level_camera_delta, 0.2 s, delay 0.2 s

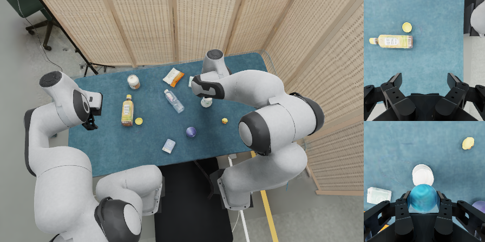R 140 968 545, 0 100 0, 6 0 -100, 46. L -402 810 318, 0 100 -1, 6 -1 -100, 85. Camera 1114, 0 94 35, 100 0 0

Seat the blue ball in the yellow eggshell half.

R403480468500500500501 L407500487500500500500
